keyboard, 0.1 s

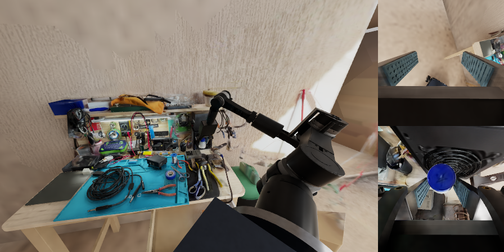R 93 424 754, -12 88 46, 97 -1 26, 49. L -556 211 -220, -42 83 36, 17 -32 93, 83. Base. Head -48 22. Camera 513, 0 37 93, 100 1 0

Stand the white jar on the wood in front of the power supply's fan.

R> f10 w1 x20 B 0 0 -0.1
